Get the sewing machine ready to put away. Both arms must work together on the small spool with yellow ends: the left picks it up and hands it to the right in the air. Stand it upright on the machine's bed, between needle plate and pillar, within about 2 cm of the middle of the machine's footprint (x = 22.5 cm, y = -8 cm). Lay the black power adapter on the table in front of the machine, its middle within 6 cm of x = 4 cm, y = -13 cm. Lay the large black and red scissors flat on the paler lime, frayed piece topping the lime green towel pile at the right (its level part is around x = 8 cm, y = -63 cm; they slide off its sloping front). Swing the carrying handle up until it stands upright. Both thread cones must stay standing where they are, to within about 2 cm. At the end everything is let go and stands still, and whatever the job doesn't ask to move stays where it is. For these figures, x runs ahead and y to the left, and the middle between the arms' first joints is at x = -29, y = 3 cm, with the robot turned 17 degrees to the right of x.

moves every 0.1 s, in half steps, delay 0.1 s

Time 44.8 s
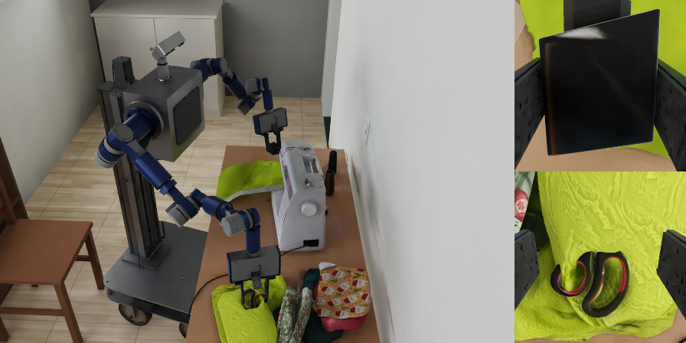C534 R499794507502600494402500479066e450739559 L518795727512597481415500448052e496763795

L451492458500516500490
L457494454500518500490
L456496449500518500490
L461494452498516499490
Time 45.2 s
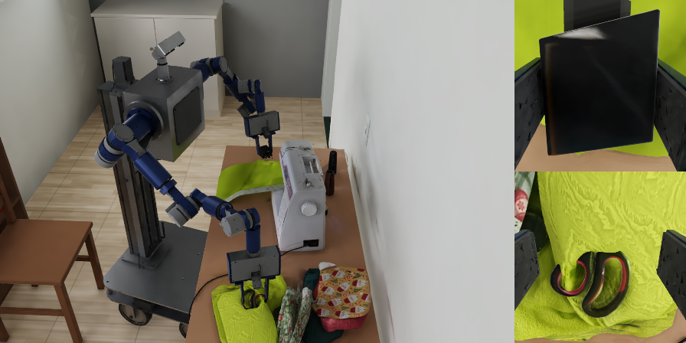C534 R499794507502600494402500479066e450739559 L508794717509597480409500459052e499765785

L466496448498516499490
L468498442500516500490
L471498445500514500490e495520428
L478498442500514500490e486522423
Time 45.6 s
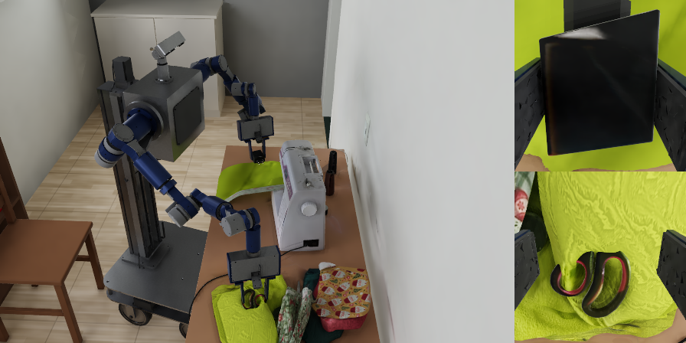C534 R499794507502600494402500479066e450739559 L500793705507597479404501471052e500768771

L478500435499516502490
L481502434497514500490
L485502435498514499490e483510434
L490504431500514500490e478512425
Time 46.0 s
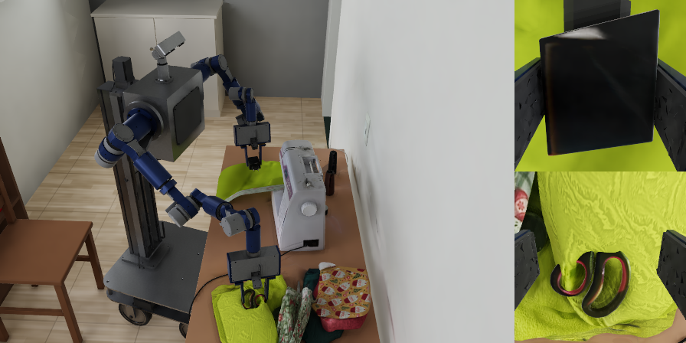C534 R499794507502600494402500479066e450739559 L497794691505597478402501482052e498769757

L490504429500512500490
L494502457500506500490
L494504457500508500490
L494506439500512500490e474506444
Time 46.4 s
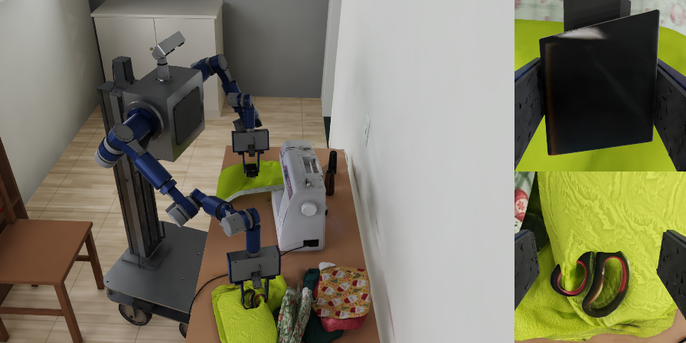C534 R499794507502600494402500479066e450739559 L496795679503597478401501489052e495770746

L493506431500512500490e467506437
L493504455499506502490
L496508458499506502490
L498516442500508500490
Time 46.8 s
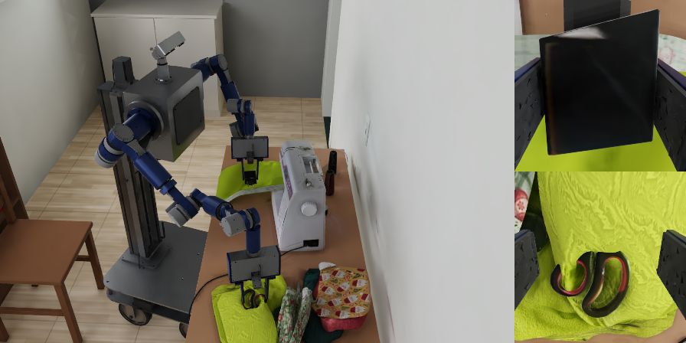C534 R499794507502600494402500479066e450739559 L495797668501597478400500495052e491770736

L496518430500510500490e470500449
L497510463e464508462
L495516462
L498530447500504500490
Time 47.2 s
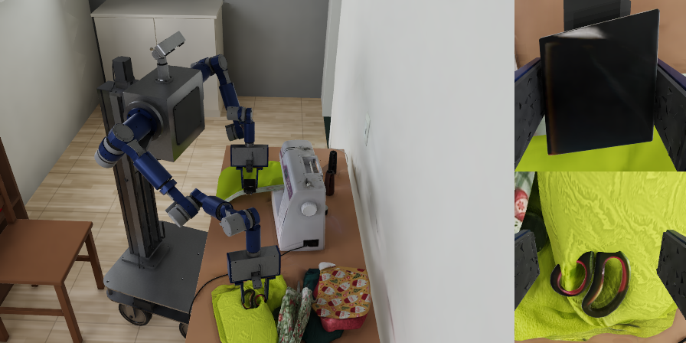C534 R499794507502600494402500479066e450739559 L494801657500598478400500500052e487769729

L500532441
L500518466e467506474
L502524470e461510475
L503538455
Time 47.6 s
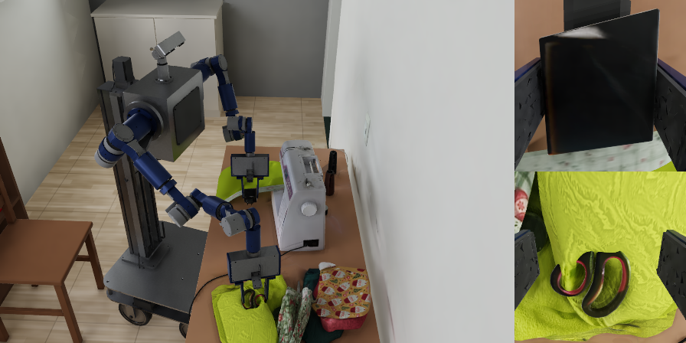C534 R499794507502600494402500479066e450739559 L495807648500598478400501501052e484769725

L503544448
L502526467
L502526477e468506482
L502536477e463510483
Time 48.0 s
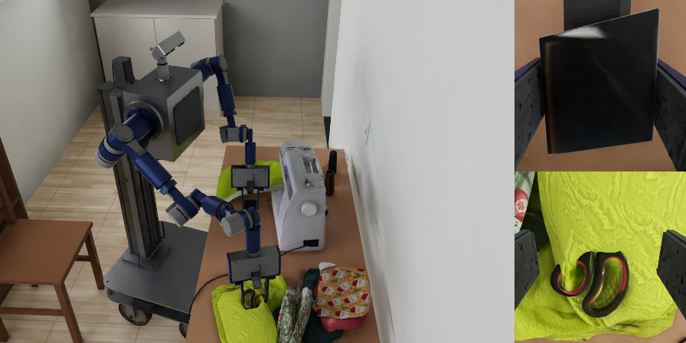C534 R499794507502600494402500479066e450739559 L496815641501597478400501501052e480769721

L498536479
L500524486
L500520493
L500520497e475508494
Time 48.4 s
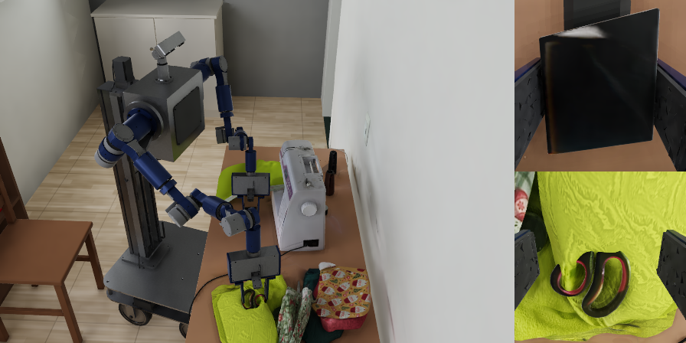C534 R499794507502600494402500479066e450739559 L495820638500597478400501501052e476769719

L500518497e470510493
L497514498
L498512499
L500512500
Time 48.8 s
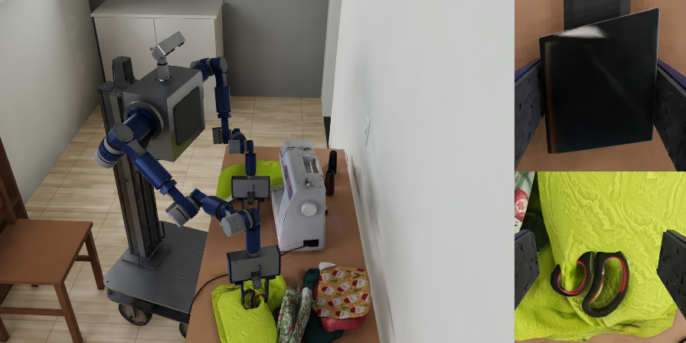C534 R499794507502600494402500479066e450739559 L495823638500597477400501501052e473770719

L501510498
L501510498e479504495
L500510500e477506494
L498504499
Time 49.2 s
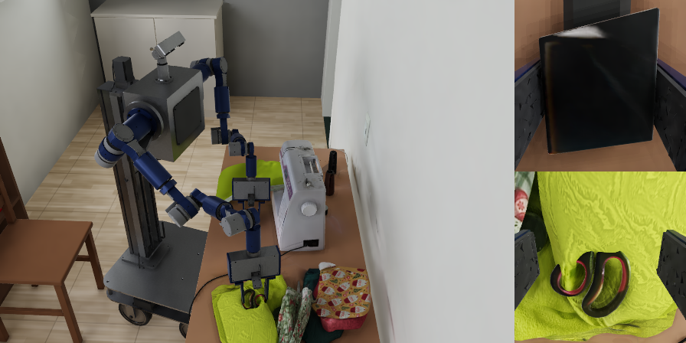C534 R499794507502600494402500479066e450739559 L496825637501597477400501501051e472771718

hold
hold
hold
L500500500500502500521
L500500500500502500521
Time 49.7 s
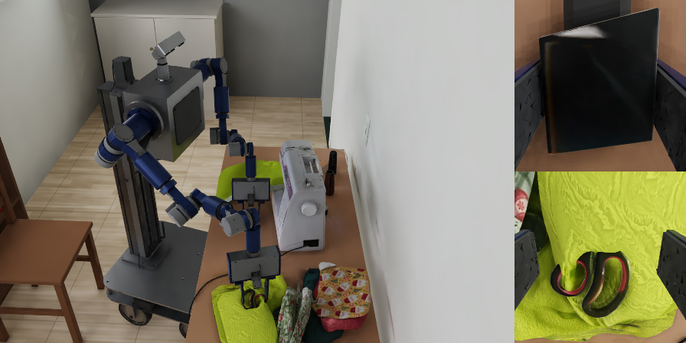C534 R499794507502600494402500479066e450739559 L495825637501597477400501502062e471771718

L500502500500500500509
hold
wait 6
L502454501
L504410501
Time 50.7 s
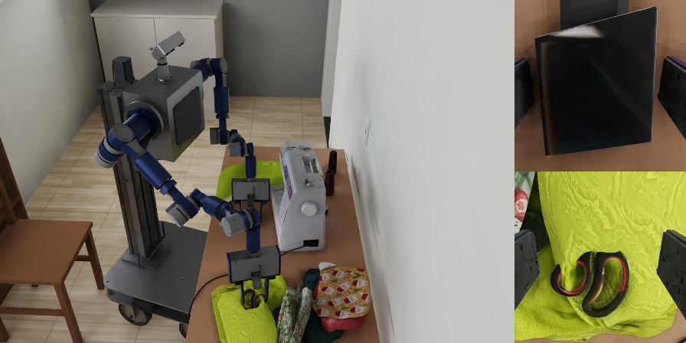C534 R499794507502600494402500479066e450739559 L496819638500598478400501502071e471770717

L509392501494500498460
L511394505491498496460
L513398509489498495481
L515396510486498492494e498484482
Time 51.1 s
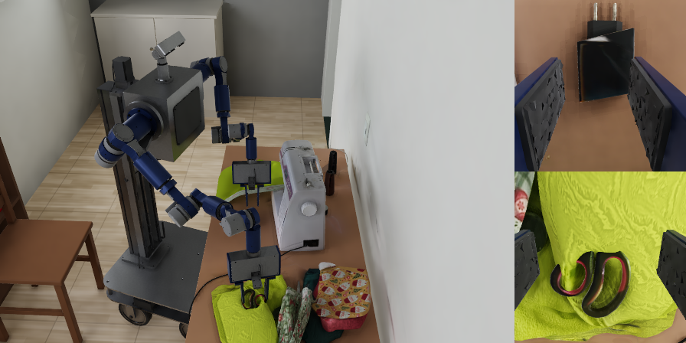C534 R499794507502600494402500479066e450739559 L498797639504596471400504501032e473766713

L516396512486498492500e498482479
L513398509486498492500
L515394510486498492500
L515396510486498492500
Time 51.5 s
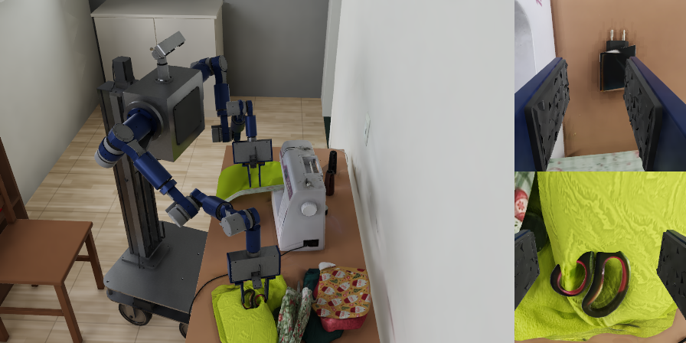C534 R499794507502600494402500479066e450739559 L501774641509592461400510499030e475760709

L517402510487500491500
L522402511487500491500
L531412508487498493500
L540422506489498495500
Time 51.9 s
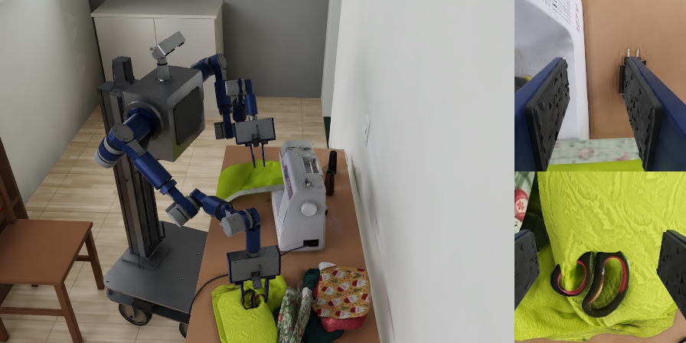C534 R499794507502600494402500479066e450739559 L507755644515587453401515496030e480752704

L551434505492498494500
L558446502493500495500
L564460499494500498500
L567472499
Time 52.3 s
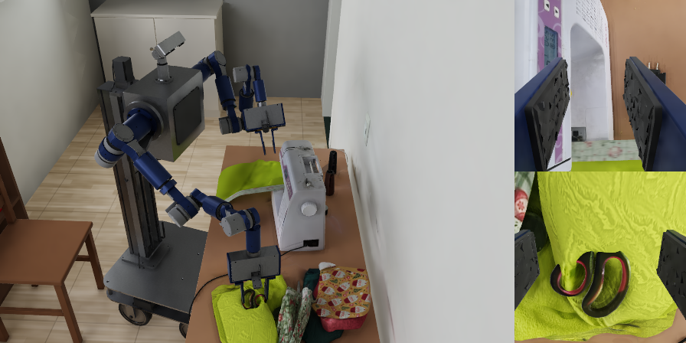C534 R499794507502600494402500479066e450739559 L518745644517584449402517495030e486745703

L552482500498500499500
L554488500
L566494498
L566496498
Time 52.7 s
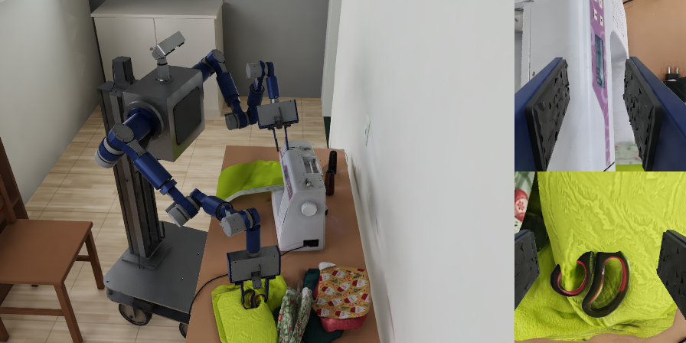C534 R499794507502600494402500479066e450739559 L530743644517584449402517495030e492740706

L566496498
L568496497
L564498497
L541496498
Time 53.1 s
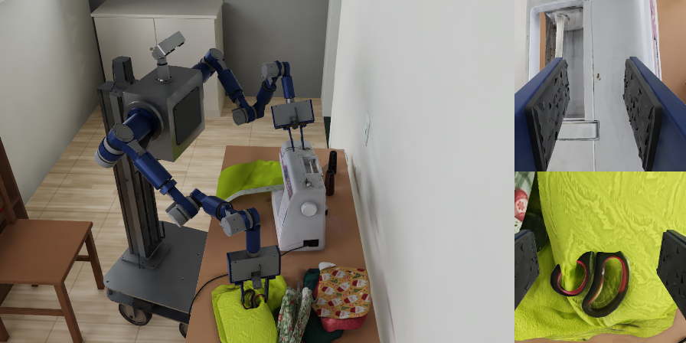C534 R499794507502600494402500479066e450739559 L545742643517584448402517495030e499734709

L532498501
L534498500
L533498499
L526498499
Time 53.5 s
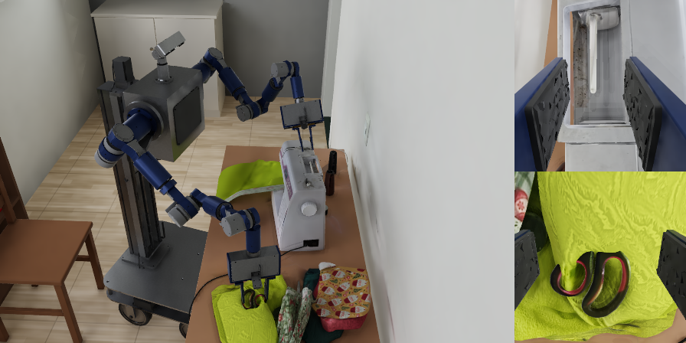C534 R499794507502600494402500479066e450739559 L551742643517584449402517495030e502731711

L520498500
L516498499
L513498499
L513500499
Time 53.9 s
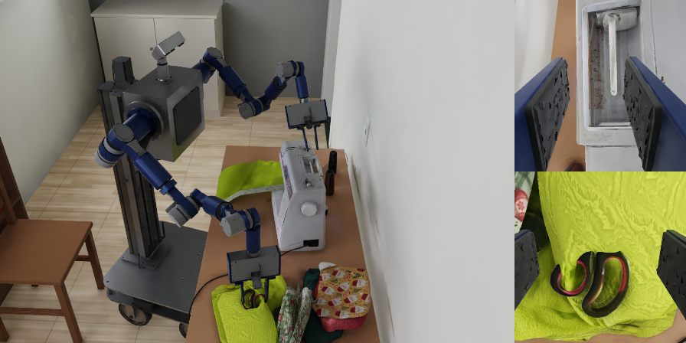C534 R499794507502600494402500479066e450739559 L555742642517584449402517495030e504729712

L510500500
L510500500
L510500500
L507498500
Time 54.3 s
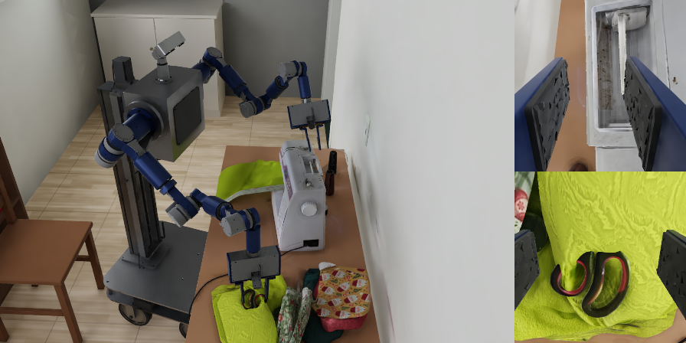C534 R499794507502600494402500479066e450739559 L557742642517584449402517495030e505728713

hold
hold
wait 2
L509528491498498499500
L515552486500496497500
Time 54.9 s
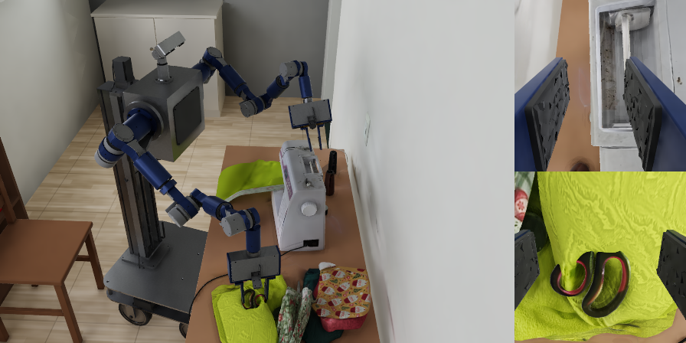C534 R499794507502600494402500479066e450739559 L559745641518583448402518494030e505729713

L513550489
L509538494
L508534496
L507530497
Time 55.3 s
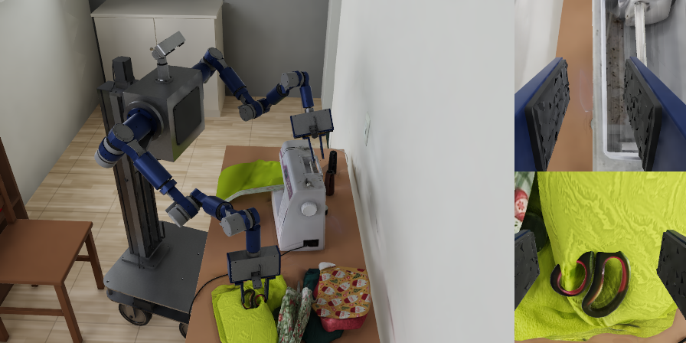C534 R499794507502600494402500479066e450739559 L561753640519583448402518493030e504734714

L504522498
L503518500
L503516500
L502514501
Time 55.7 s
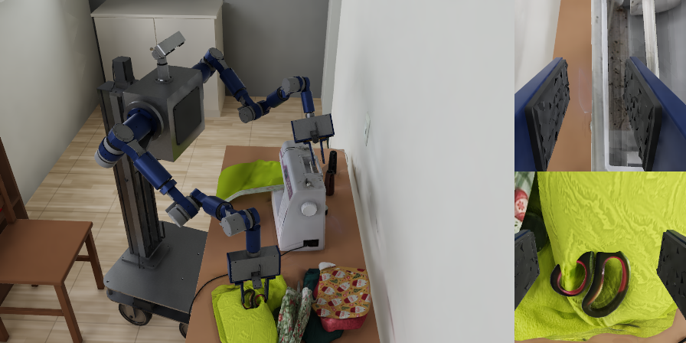C534 R499794507502600494402500479066e450739559 L561757639519583448402518493030e503736714

L500512500
L502512501
L503510500
L503510500
